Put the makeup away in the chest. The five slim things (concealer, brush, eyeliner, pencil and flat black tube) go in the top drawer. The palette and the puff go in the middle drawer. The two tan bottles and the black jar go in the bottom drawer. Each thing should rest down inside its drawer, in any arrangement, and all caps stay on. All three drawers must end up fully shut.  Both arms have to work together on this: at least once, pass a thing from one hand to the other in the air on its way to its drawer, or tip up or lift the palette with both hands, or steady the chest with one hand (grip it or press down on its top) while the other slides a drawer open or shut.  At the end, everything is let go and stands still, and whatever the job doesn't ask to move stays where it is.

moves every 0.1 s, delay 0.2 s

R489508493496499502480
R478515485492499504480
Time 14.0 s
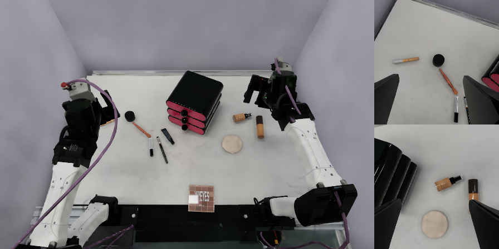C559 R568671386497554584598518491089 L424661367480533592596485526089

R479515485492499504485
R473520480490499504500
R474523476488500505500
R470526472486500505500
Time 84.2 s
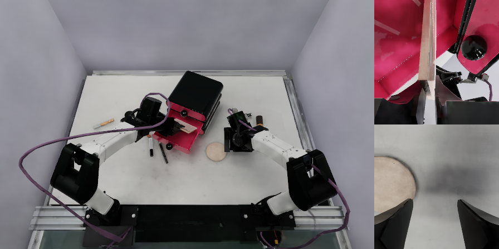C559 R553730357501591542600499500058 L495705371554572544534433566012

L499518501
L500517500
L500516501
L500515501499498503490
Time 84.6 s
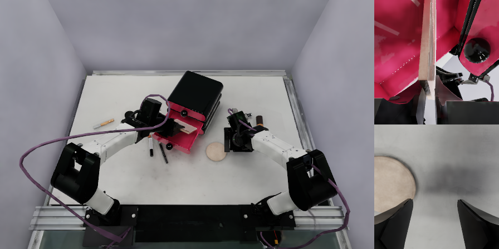C559 R553730357501591542600499500058 L495706371554571545534433566012

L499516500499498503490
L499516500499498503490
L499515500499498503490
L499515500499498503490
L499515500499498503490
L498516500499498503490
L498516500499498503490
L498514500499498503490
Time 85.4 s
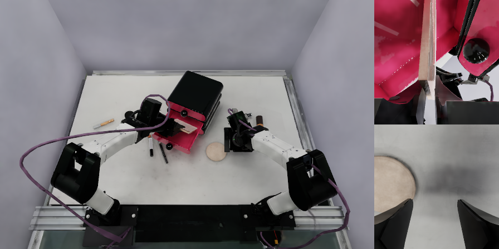C559 R553730357501591542600499500058 L495706371555571545534432565012

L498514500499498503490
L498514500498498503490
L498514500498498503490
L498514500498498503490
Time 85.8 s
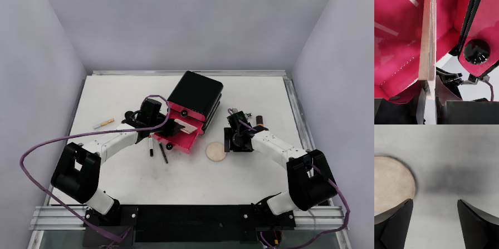C559 R553730357501591542600499500058 L495706371555570545534432565012

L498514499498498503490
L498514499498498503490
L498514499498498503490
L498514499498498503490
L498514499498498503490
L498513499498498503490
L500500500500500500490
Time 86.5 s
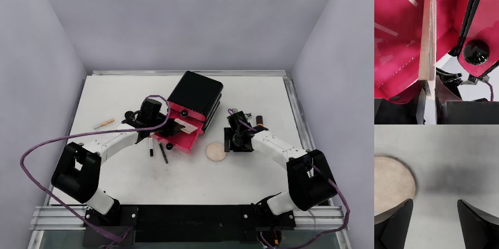C559 R553730357501591542600499500058 L495707372555569546534431564012

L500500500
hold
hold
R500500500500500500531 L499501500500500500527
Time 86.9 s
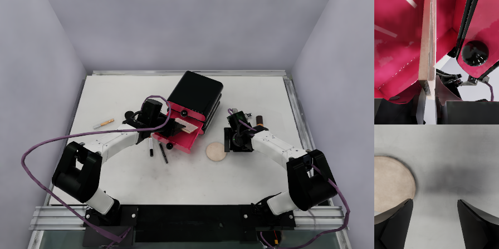C559 R553730357501591542600499500058 L496707372555569547534430563012

R500500500500500500531 L499501500500500500527
R500500500500500500521 L499501500500500500524
hold
hold
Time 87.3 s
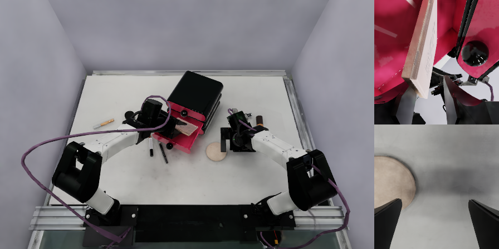C559 R553730357501591542600499500088 L496707372555569547534430563037

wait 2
R495493498502497500500 L496488492
R490486495505495500500 L491476486500500501500
R482482492510492500500 L477471487500501505500
R476479490514488501500 L465466490501502508500
R477483489514489501500 L464470496502503509500
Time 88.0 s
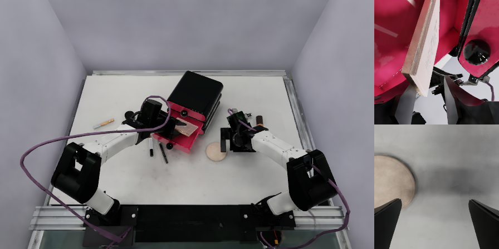C559 R551728357500590544600498502088 L494705369554570546534431564038

R481490489513490501500 L460476504502504511500
R482492490513491501500 L459484503500506513500
R480491491515491502500 L456488503499507514500
R478492492516490503500 L453491503499508514500
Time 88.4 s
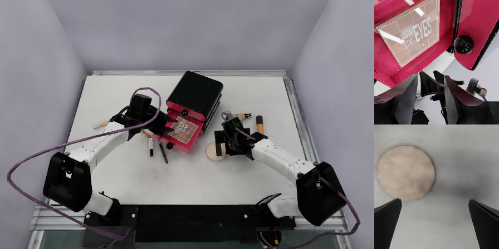C559 R545724353495584553599498513088 L483699372548574548540433563038

R477494493516491505500 L452495502499509514500
R478497494516492505500 L453500500497510514500
R483508497512494505500 L454500499497511513500
R488516501510496504500 L454499498498511512500
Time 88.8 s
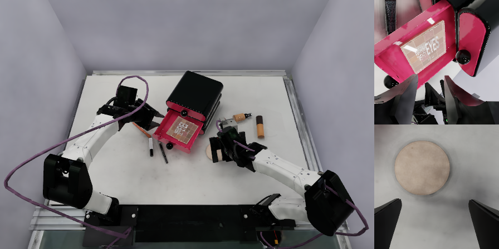C559 R539724348487577563597498524088 L466698376539579547552439560038

R492523503508498504500 L455498497498511511500
R493517504506498503500 L454498495499511510500
R492509503505498503500 L454498495499512510500
R491499504505498503500 L454499494499512509500
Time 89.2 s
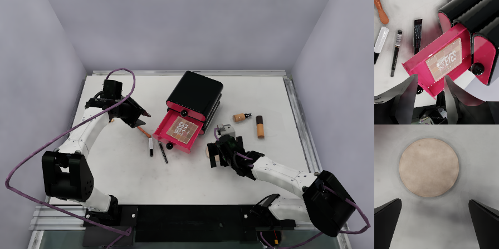C559 R538730348485574565597498524088 L452699378533583544561445557038

R493498503505498503500 L455499494500512509500
R495500500503498502500 L456500493501512508500
R496501499503498501500 L459499492501511507500
R497502498502498501500 L470497493501510505500
